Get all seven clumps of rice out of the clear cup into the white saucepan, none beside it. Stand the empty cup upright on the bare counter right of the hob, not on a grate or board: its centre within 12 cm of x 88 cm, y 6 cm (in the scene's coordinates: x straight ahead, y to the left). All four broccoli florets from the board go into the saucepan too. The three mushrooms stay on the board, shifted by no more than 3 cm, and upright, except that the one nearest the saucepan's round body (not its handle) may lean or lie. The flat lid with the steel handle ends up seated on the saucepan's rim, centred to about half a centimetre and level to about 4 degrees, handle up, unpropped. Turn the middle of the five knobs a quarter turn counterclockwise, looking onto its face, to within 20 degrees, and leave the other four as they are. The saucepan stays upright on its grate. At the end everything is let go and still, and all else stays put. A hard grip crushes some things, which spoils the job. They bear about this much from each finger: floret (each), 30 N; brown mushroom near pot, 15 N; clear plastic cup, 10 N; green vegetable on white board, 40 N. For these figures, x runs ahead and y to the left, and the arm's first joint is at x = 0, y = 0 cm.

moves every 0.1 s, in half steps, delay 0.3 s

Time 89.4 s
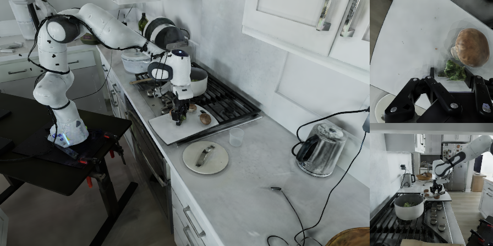C538 R490679477499600500548501588054e380568495

R480492484
R490470503
R497450513
R499430517
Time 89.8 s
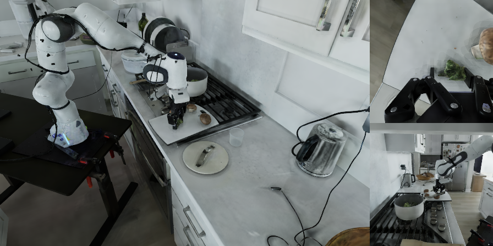C538 R486679471499600500548501588054e378566494

R498416519
R496432515500530503500
R495452509500560503500
R495476506501590506500
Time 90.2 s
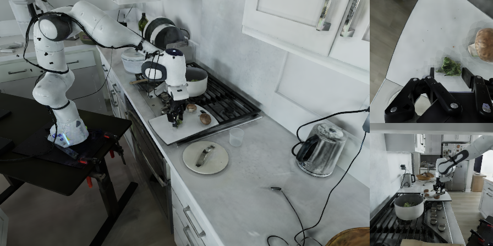C538 R487674471501600500548500588054e376565494

R493488502501608506500
R494492501501622506500
R494492501501630506500
R493492499501634506500
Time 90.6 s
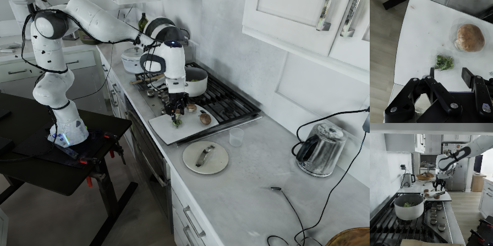C538 R487668473502600500571498570054e373564494

R492494501502636507500
R492494501502634507500
R493494502502632507500
R493494502501622506500
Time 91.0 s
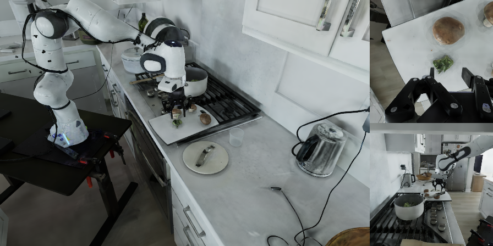C538 R487668473502600500600498505054e373564495

R495494503501612506500
R495494503501576506500
R496494502501544506500
R494494501501522506500
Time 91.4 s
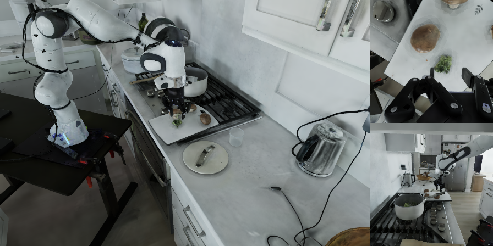C538 R487667473502600500583498445054e373564496

R494494501501512506500
R496494502501508506500
R495494503501506506500
R498494503502504504500
